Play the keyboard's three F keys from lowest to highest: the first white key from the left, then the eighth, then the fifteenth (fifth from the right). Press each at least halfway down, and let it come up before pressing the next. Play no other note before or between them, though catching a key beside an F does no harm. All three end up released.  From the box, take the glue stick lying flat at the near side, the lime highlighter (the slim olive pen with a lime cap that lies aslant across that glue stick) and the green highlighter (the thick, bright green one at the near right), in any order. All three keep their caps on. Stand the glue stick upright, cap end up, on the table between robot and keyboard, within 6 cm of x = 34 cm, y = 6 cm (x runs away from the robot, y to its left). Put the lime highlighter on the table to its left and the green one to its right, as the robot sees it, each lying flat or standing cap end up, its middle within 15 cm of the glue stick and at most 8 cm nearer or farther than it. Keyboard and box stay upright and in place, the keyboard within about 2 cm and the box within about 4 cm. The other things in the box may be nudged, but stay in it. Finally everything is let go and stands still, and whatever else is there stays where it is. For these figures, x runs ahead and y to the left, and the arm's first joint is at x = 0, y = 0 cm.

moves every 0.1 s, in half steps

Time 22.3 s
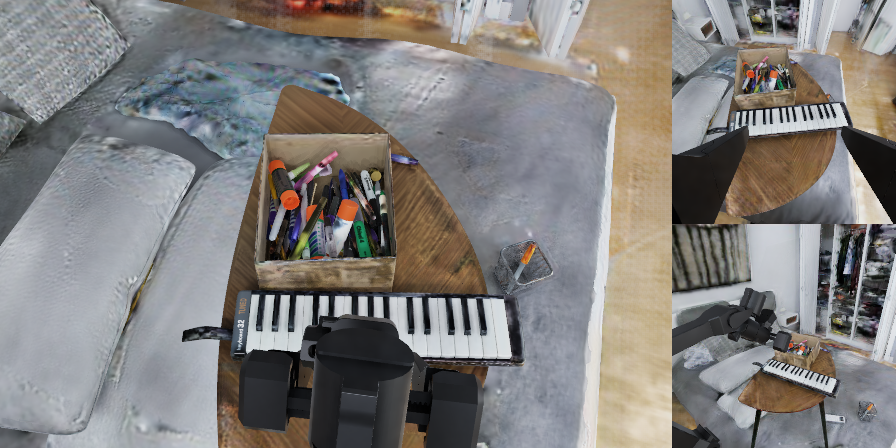C556 R505632301509563577599500488086

R482522513494498501460
R467544527487496502460
R447568541482492500460
R437578548480492501460
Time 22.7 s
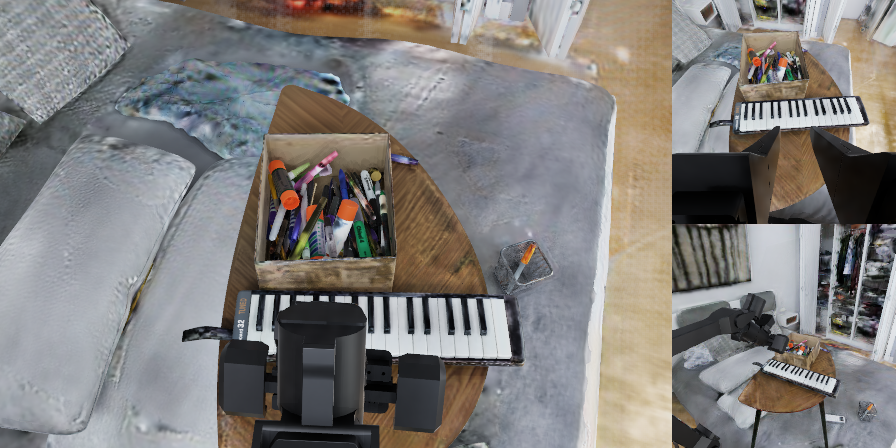C556 R497642307506570571600499492021

R430586554476492501472
R429586554477492502485
R429584556477490502500
R429584554477490502500
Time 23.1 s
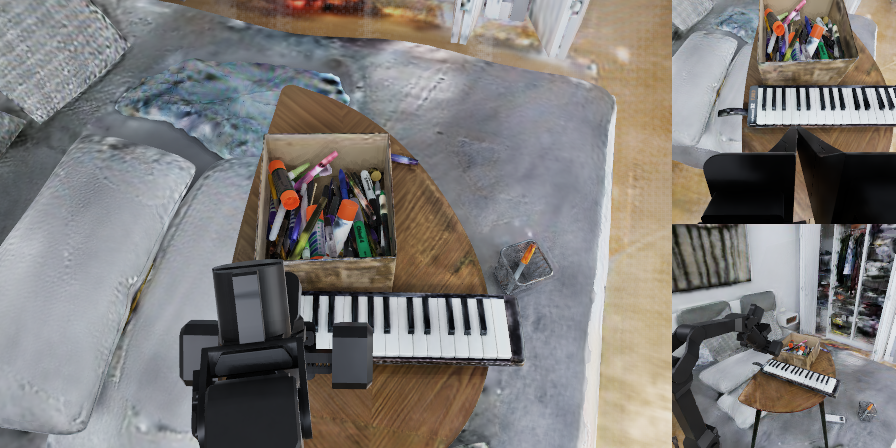C556 R483660317501581559600499499000

R436584551480492501500
R441586548482494500500
R456582541487496500500
R468580535494498501500
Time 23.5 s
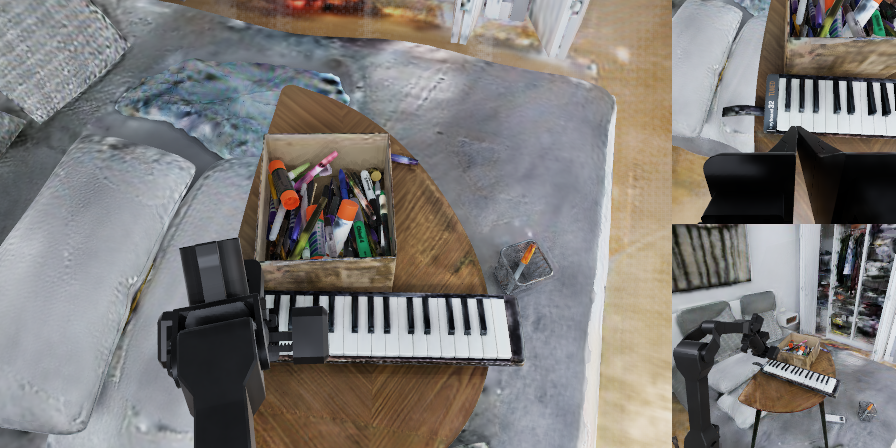C556 R472677325499587549600499503000

R482568527
R490556520
R494530510
R499510503
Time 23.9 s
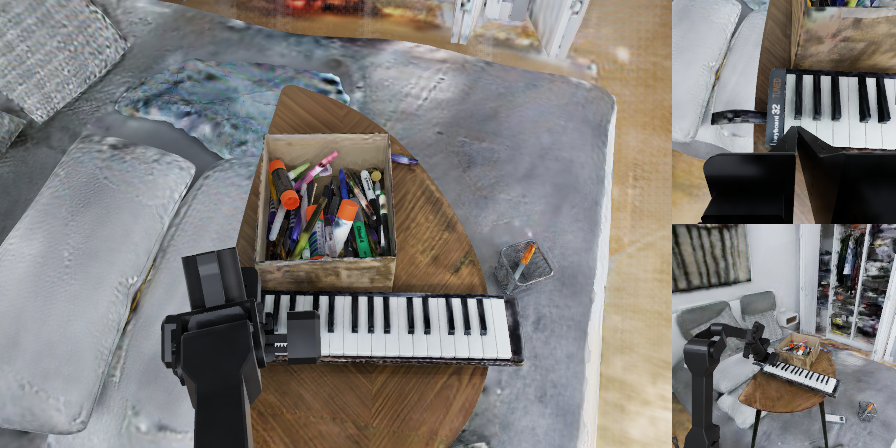C556 R470687329499587549600500503000

hold
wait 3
R499516503
R497536504
R498538501
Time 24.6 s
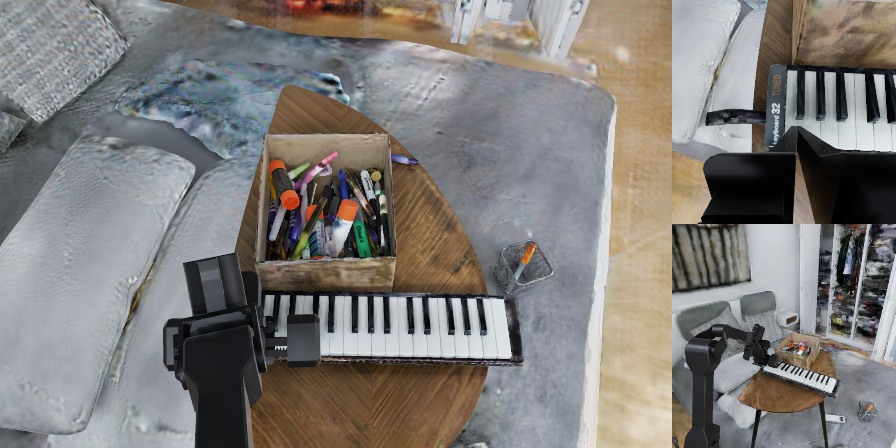C556 R470691329499587549600500503000

R498528501
R501518502
R500516500
R502510499
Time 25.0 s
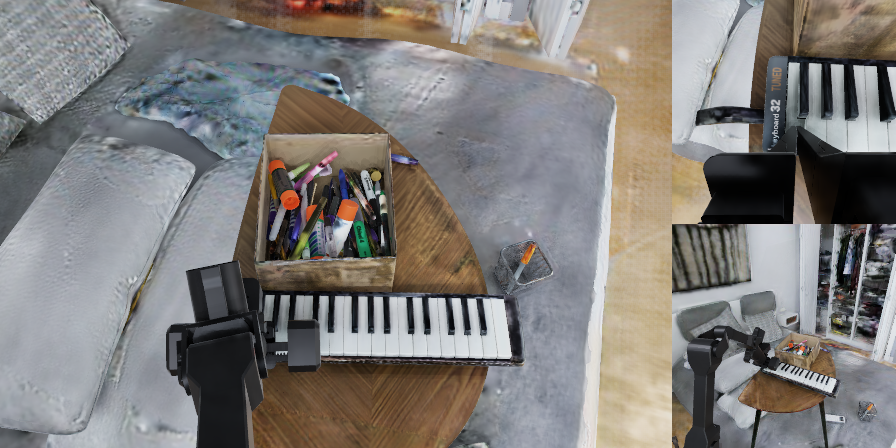C556 R470694329499587549600500503000

R500504500
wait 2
R500504500
R500508500
R499506498
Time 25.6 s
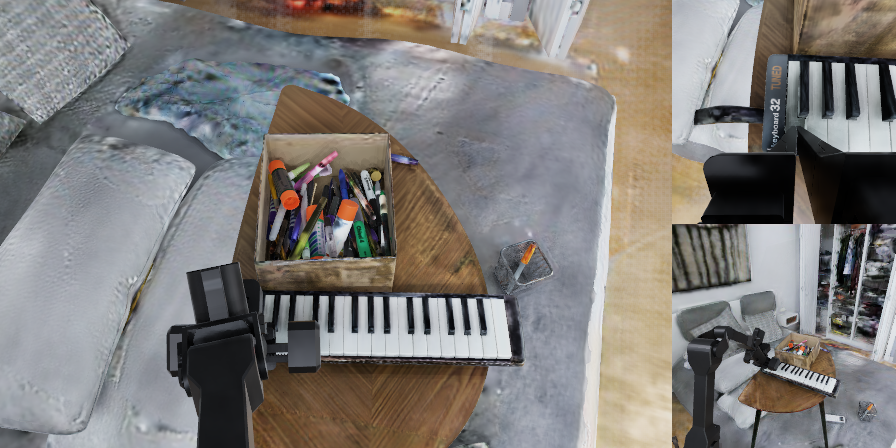C556 R470694329499587550600500503000

R502506499
R500506500
R499504498
R499506498
R500506500
R499504498
R500504500
R500506500
R500504500
R502484499
R505464497
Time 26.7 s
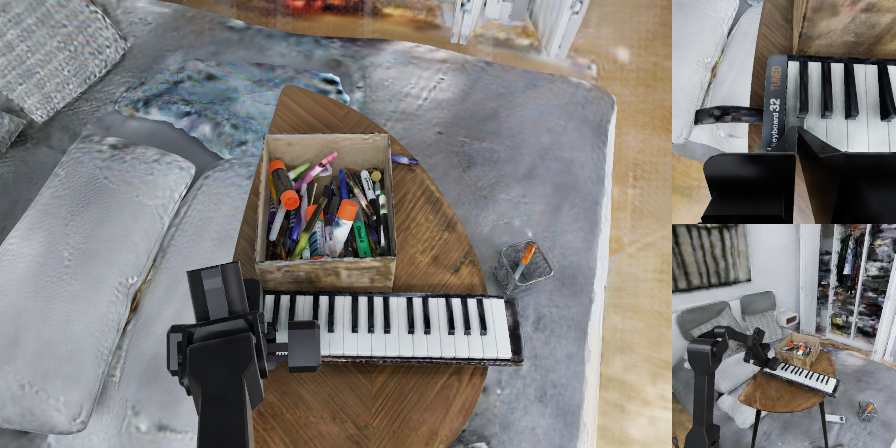C556 R470694329499587549600500503000

R548460499497504499500
R589464499500510500500
R622482499500514500500
R627494496500514500500
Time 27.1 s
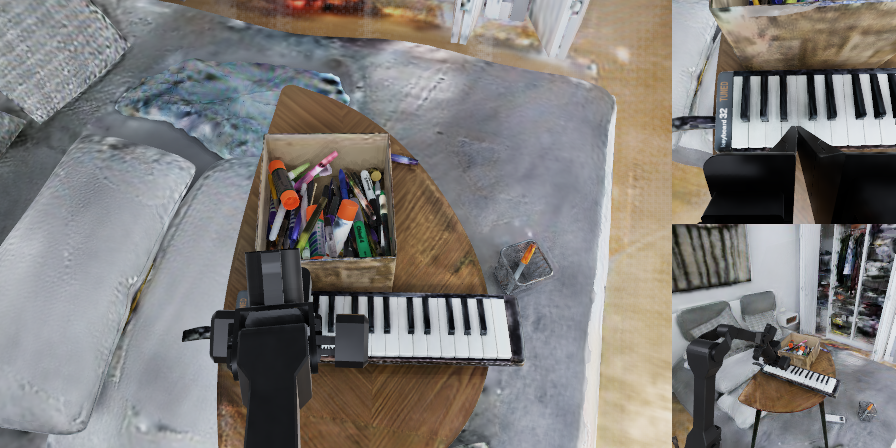C556 R488687329503587549600500495000

R609512496500512500500
R586520499500510500500
R544530499
R516534501
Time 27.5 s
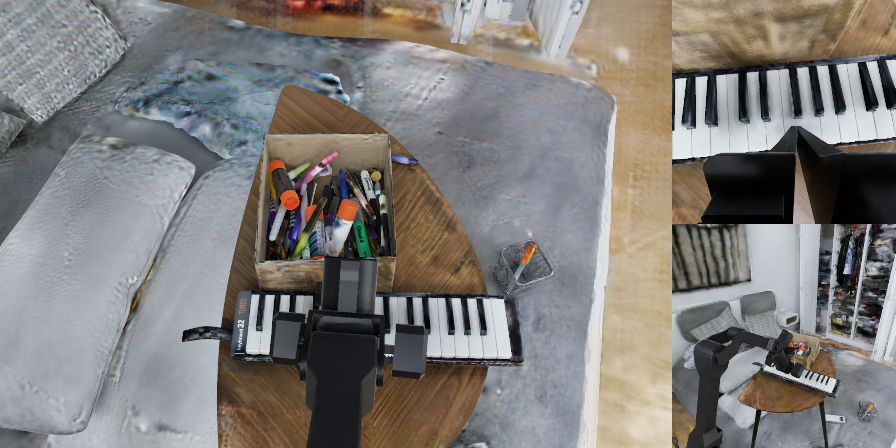C556 R503691328505587548599500489000

R501528502
R500518500
R500510500
R500510500
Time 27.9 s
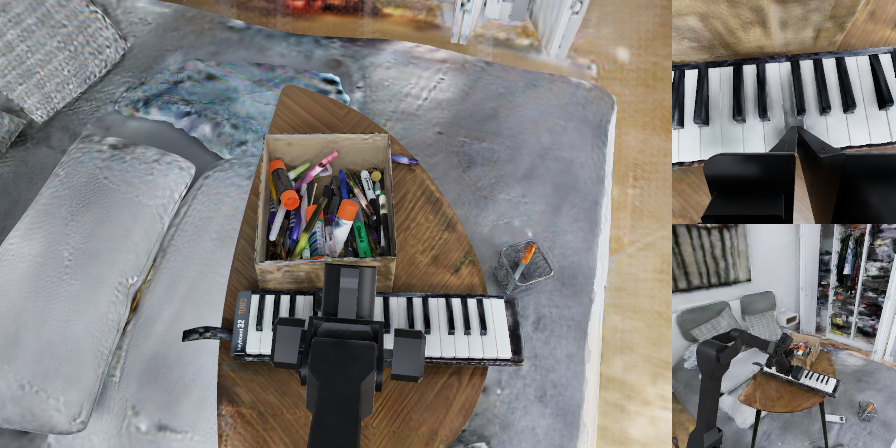C556 R503694329505587549599500489000

R501486497
R503464496499502498500
R547458500500506500500
R590464499500512500500
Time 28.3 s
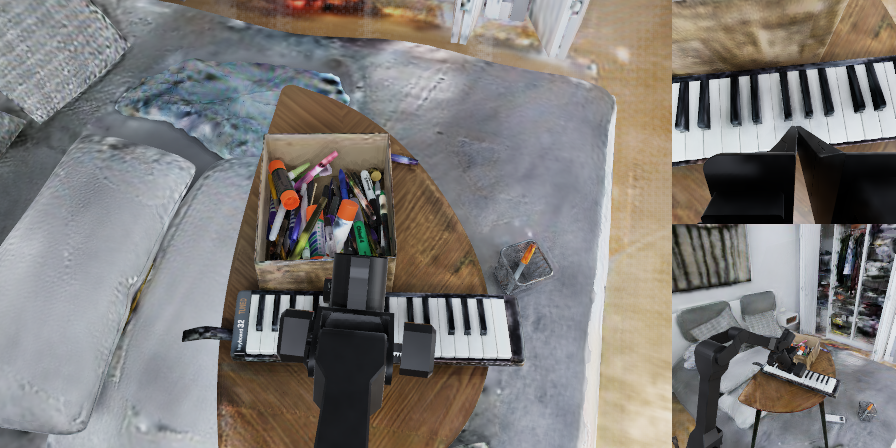C556 R509688328507587548599500486000

R623482496500514500500
R626494499500514500500
R606512498500512500500
R586520499500508500500
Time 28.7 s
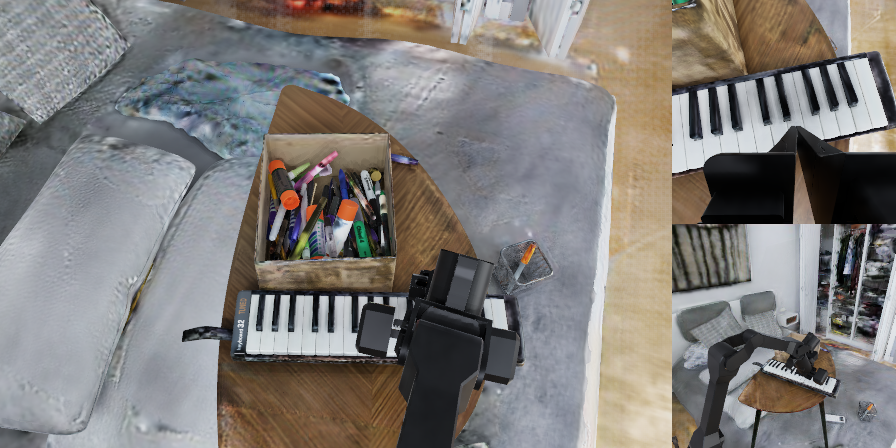C556 R532688328511587547597500477000

R545530501
R519532502
R501528502
R500522500
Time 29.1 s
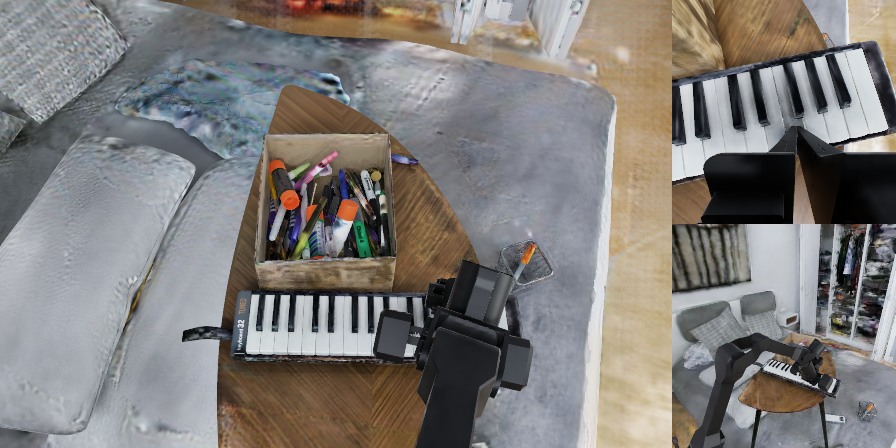C556 R536694328511587547597500476000

R500512500
R499506498
hold
R497504499
R500504500
R500504500
hold
R499504498
R498482501
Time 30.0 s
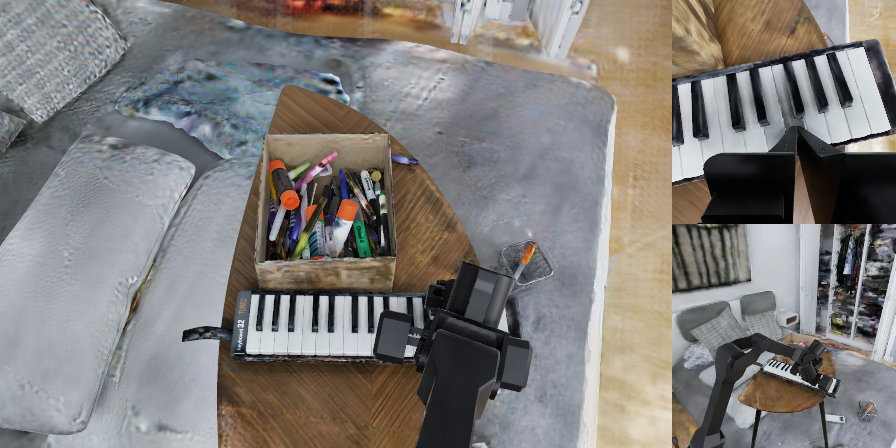C556 R536694328511587547597500476000

R496462502
R485426519505502502540
R470406530508500503540
R447404556513500505540
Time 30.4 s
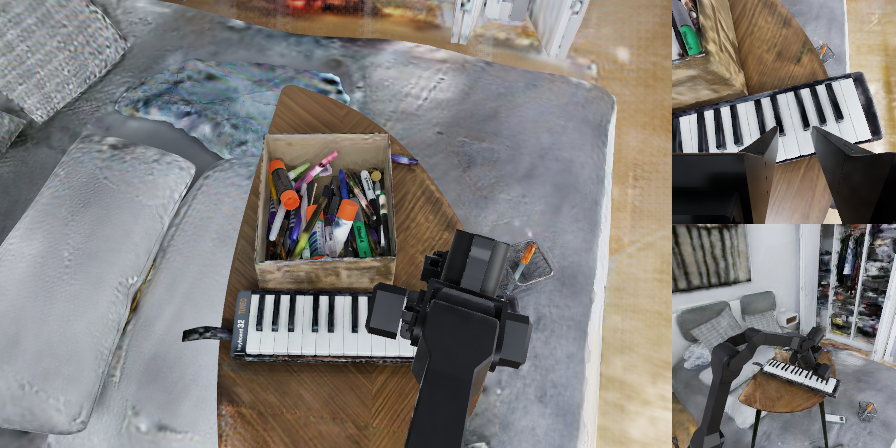C556 R532680333510586550597502476039

R435412573517498507519
R423436588521498512500
R418456593524498513500
R419478595527498514500
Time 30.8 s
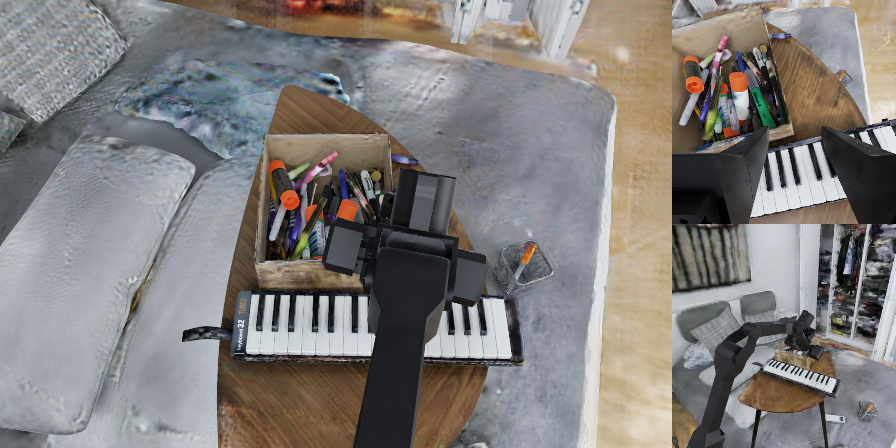C556 R517668351504578563597513478048

R417490595529498515500
R422498591526498512500
R428502586521498512500
R435506576514500506500
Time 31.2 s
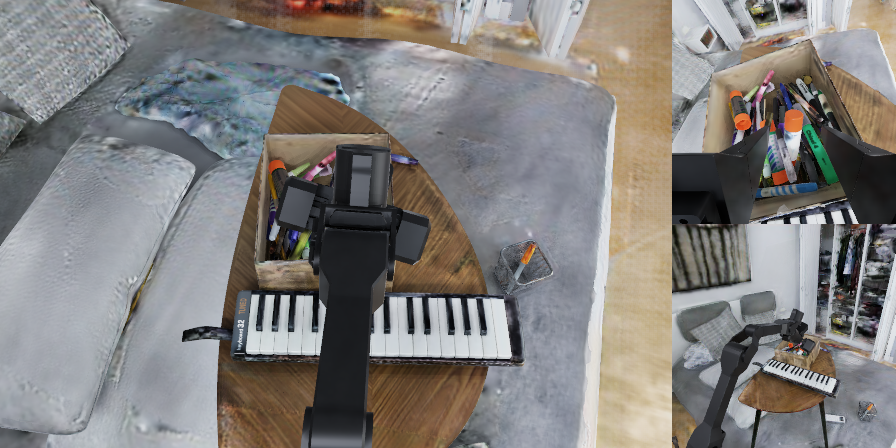C556 R501668369498566575595524482048

R443514570506500504500
R454514556503500501500
R460512546
R481506525
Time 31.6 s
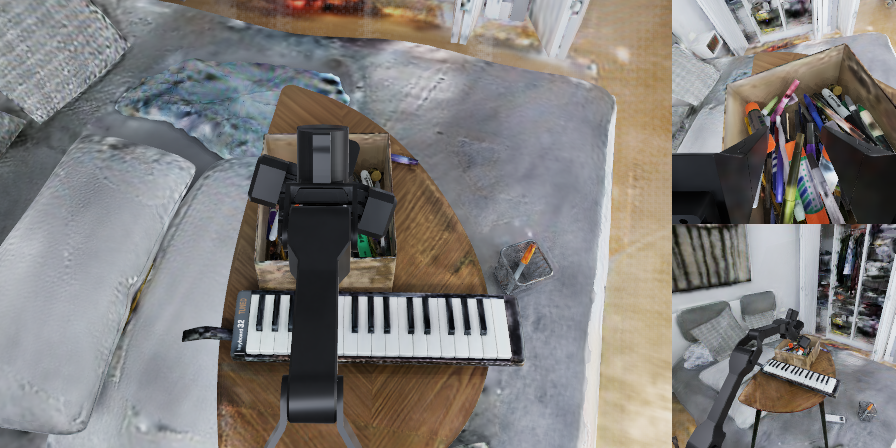C556 R493671380497565576595525482048

R495502507
hold
hold
hold
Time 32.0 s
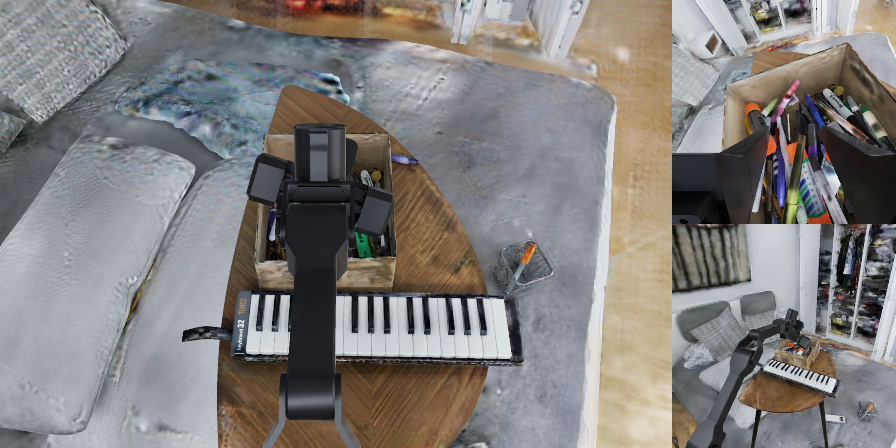C556 R493672380498565576595525482048

hold
R498514501498498501473
R498528501496498500473
R496542500491498500486
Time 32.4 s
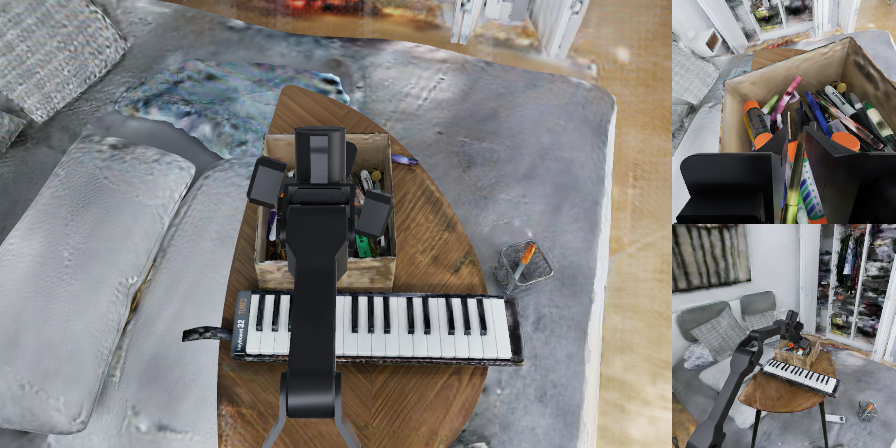C556 R492675381497566575595525482019

R497546499490498498508
R500538500493498499500
R500530500494500501500
R500522500
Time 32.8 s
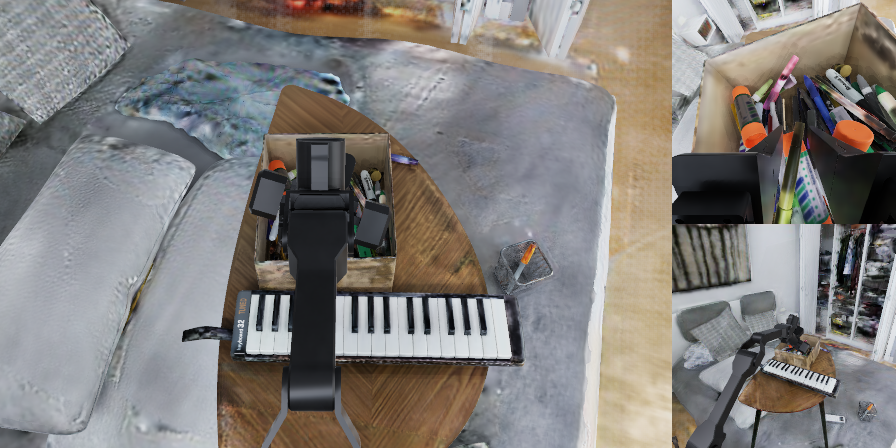C556 R492682380497570571595523482022

R498516501
R498510501499500498477
R498506501497500499477
R500500500500500500489
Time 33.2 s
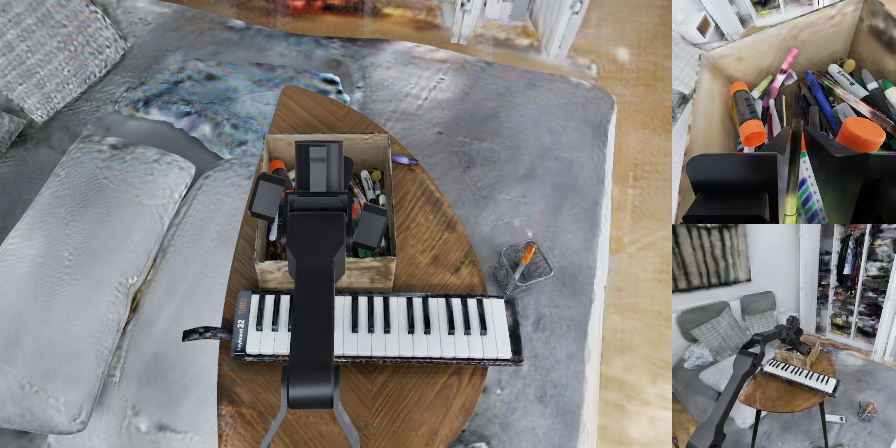C556 R492683380496571571596523482010

R502502499500500500490
R502502499500500500490
hold
hold
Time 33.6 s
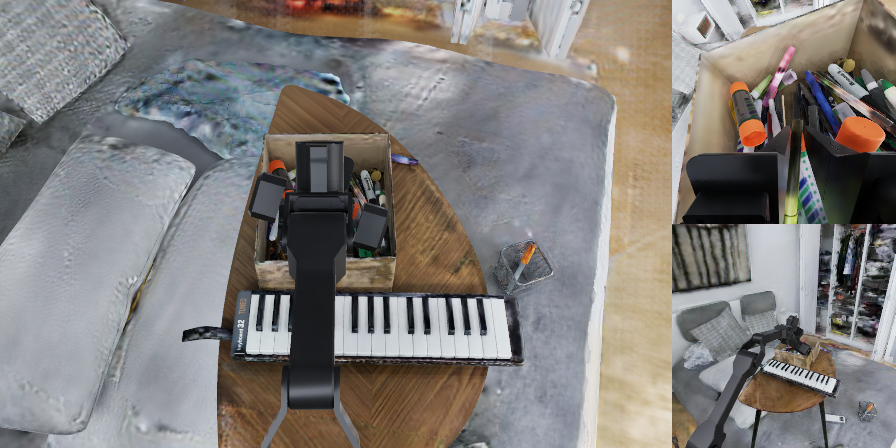C556 R492683380496570571595523482010

R502504499
hold
hold
hold
R500492500
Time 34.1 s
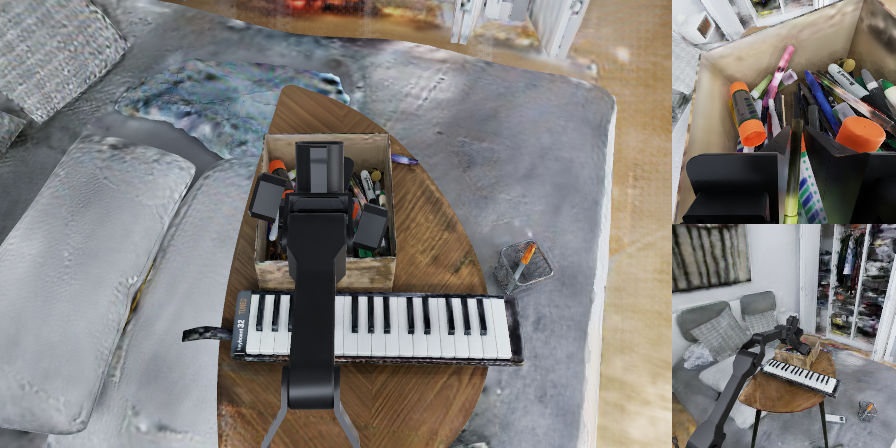C556 R492683380496570571595523482010

R499482498
R501464497504500500490
R501454497509500500490
R501436497513500500490
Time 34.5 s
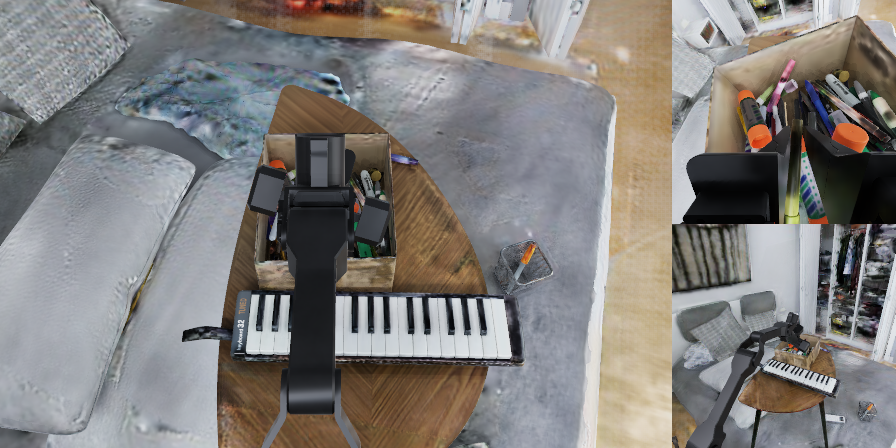C556 R492677380497568573595524482010

R498424496513498500490
R498426496513500500490
R498430496513500500490
R499462498507500501490
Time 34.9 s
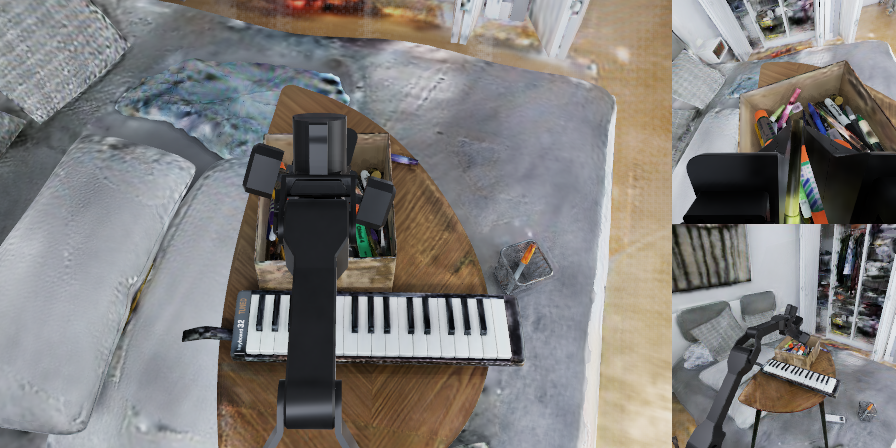C556 R492663380496562579595525484010

R500484500
hold
hold
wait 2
R490500469493492495490
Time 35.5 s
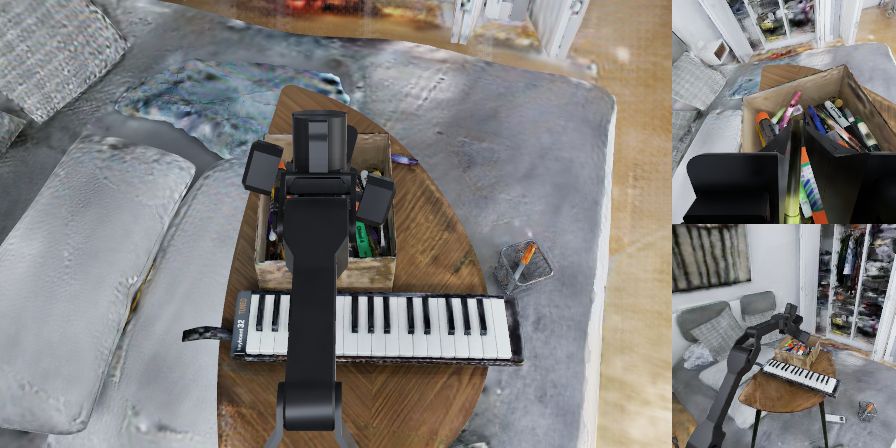C556 R492663379496562578596525485010

R481502438483484488490
R471504403479478484490
R463510382475476481490
R461522372474476484490
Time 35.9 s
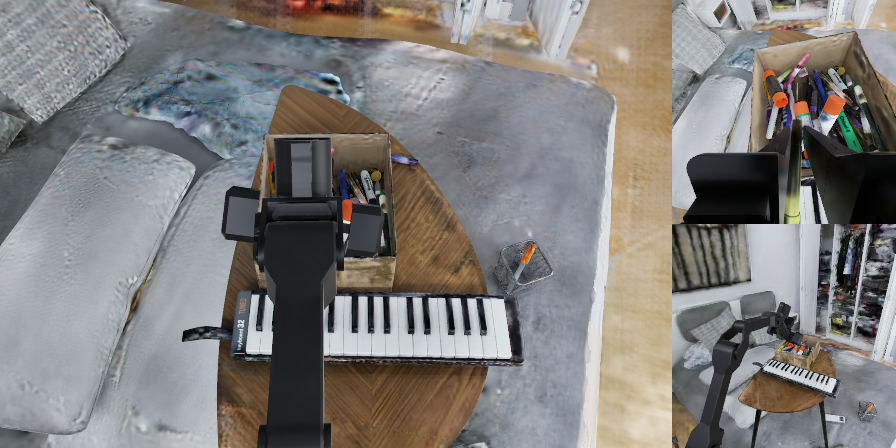C556 R487663362492572569599515495010

R462532370477478484490
R463548373480480485490
R465560377480482485490
R464568384483484488490
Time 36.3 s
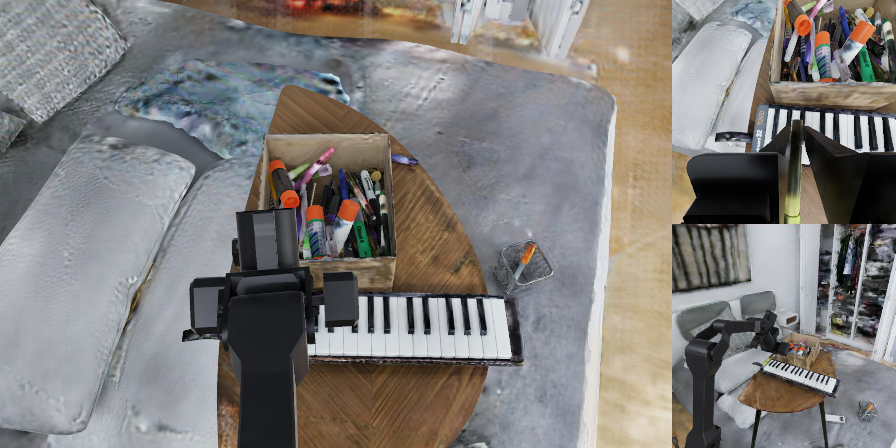C556 R478673332490584554599505510010

R468574387483484488490
R473584411487488491490
R479590433490490494490
R488590461496496497490
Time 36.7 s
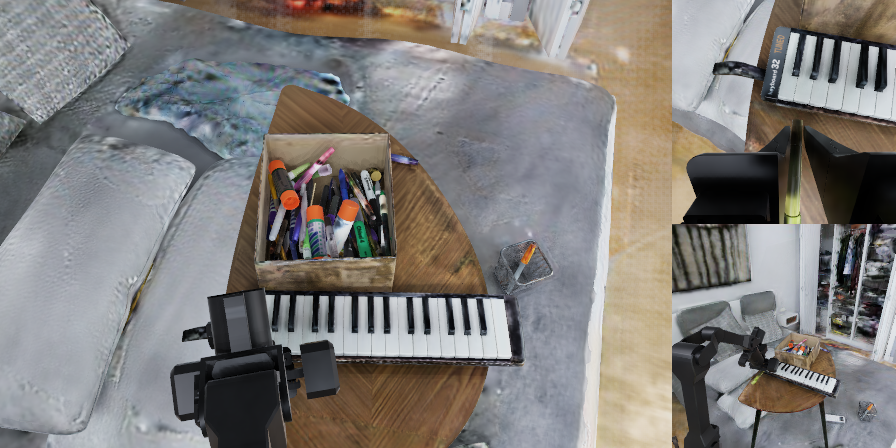C556 R473690315491588546598501518010

R495584480
R497562495
R499544498
R498518501
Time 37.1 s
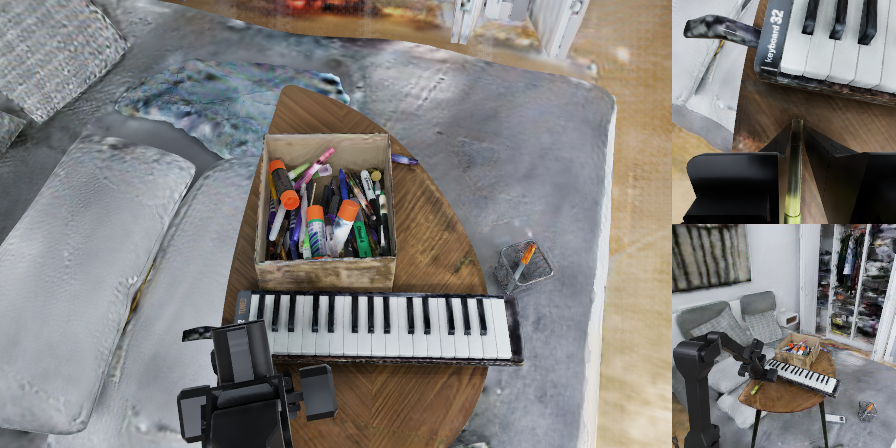C556 R473701313491588547598500518010

R500506500
R500500500500500500524
R501502497499500498524
R500500500500500500521
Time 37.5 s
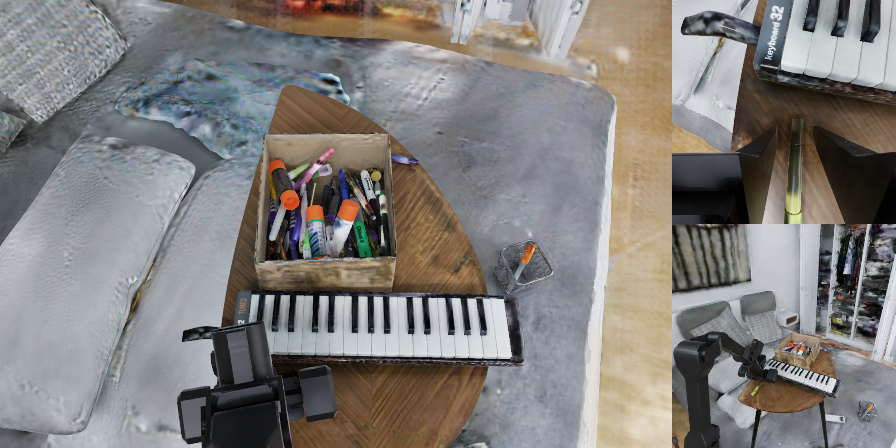C556 R473701313492588546598500518034

hold
hold
hold
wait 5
R500470500
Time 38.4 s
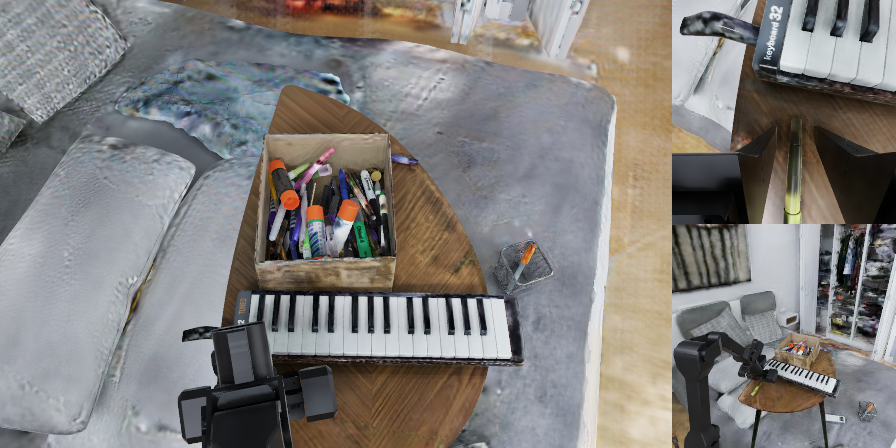C556 R473701313492588546598500518034

R500442496
R505406515504500503500
R508392531506502504500
R518398565512504507516
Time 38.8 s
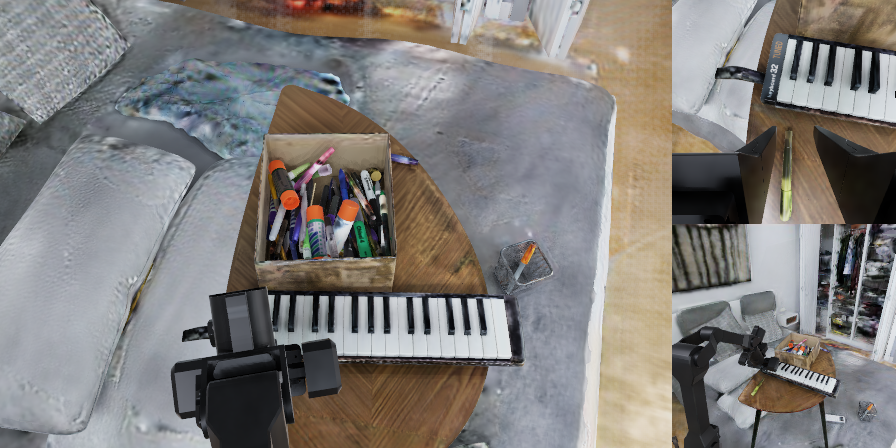C556 R474683318490587549599502516038

R522408592516504510516
R531428614519506515507
R530442623519506515500
R530460627522506518500
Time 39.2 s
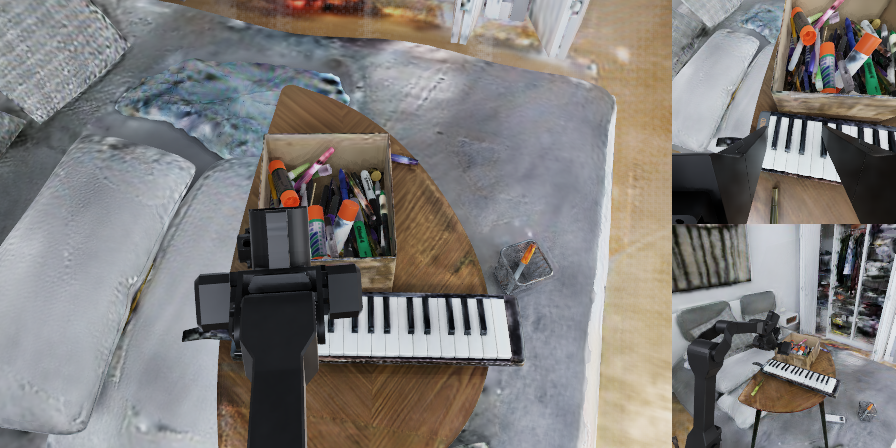C556 R480670341485579560599509513050

R531468629527508518500
R531486625526508521500
R529492619525508519500
R524504606518504514500
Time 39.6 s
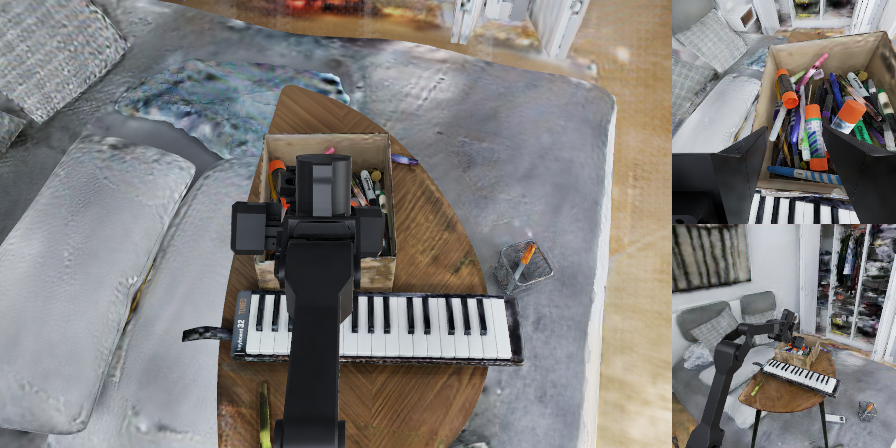C556 R486669366479565573597521509050

R526508596513504509500
R519512575507502505500
R513512560
R508506531
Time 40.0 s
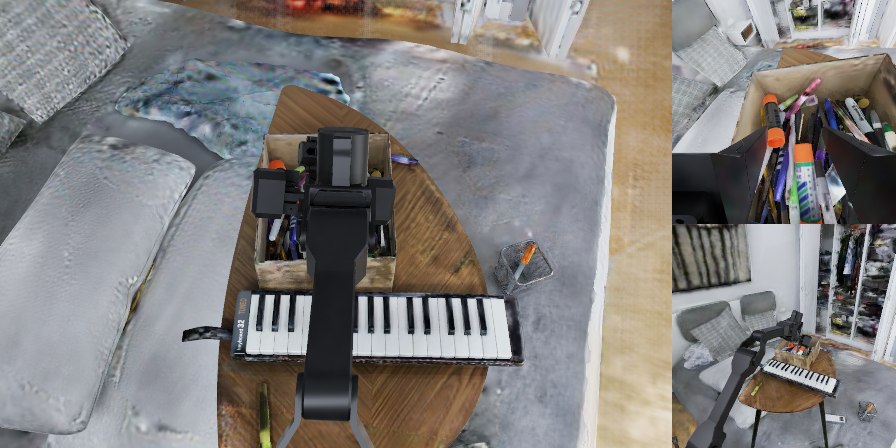C556 R490672381479561576597523509050

R502500508
hold
hold
hold
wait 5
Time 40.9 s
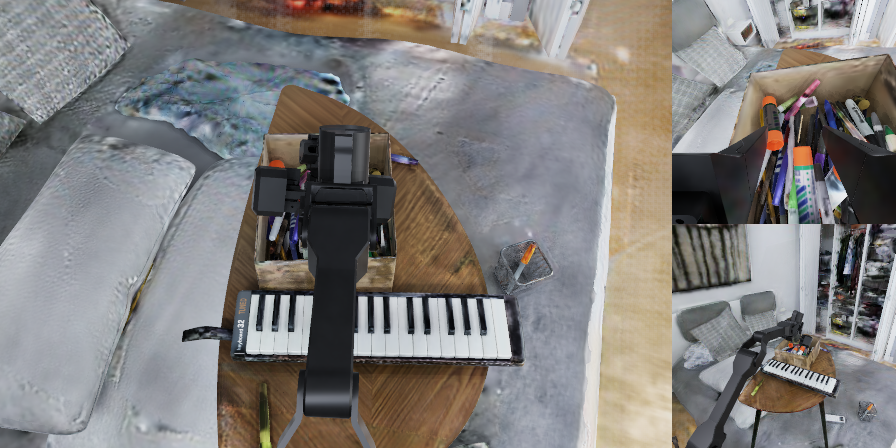C556 R490672381478561576597523509050

R503524501497498499475
R500546500492496497475
R500558500489496496490
R502560499489496496509
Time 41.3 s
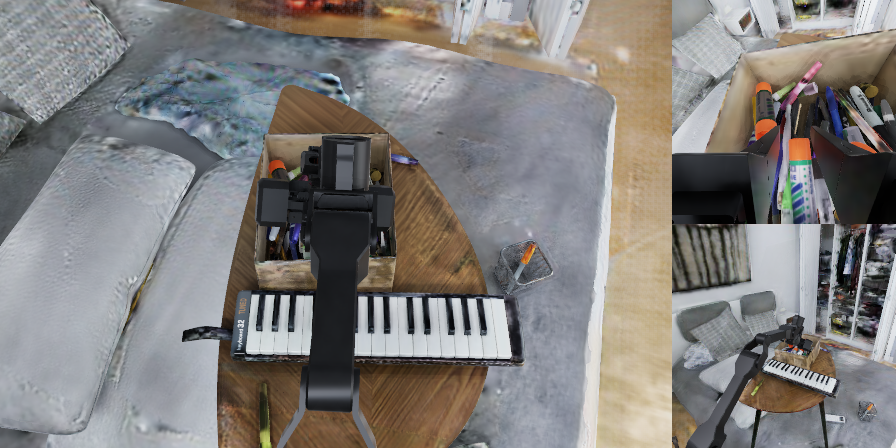C556 R490679381478565573597523510028

R502544499492498497500
R500530500
R500520500
R503520501
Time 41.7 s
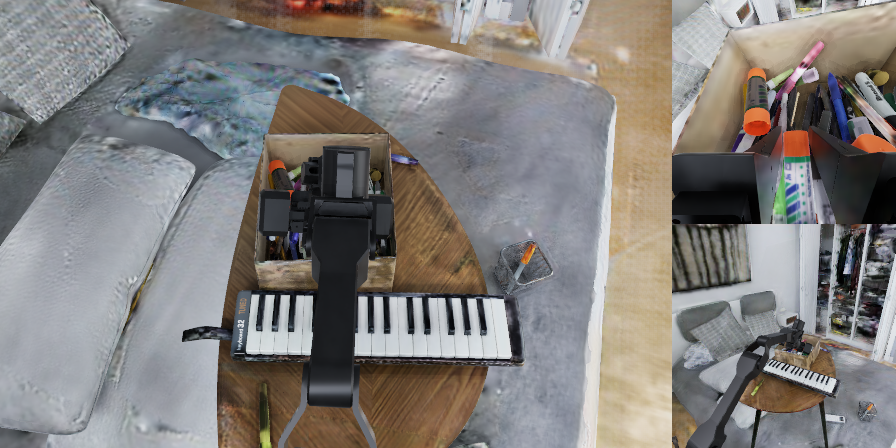C556 R490686380478567571597522510024

R503514501
R500506500
R500504500497500499475
R499506498497500499475
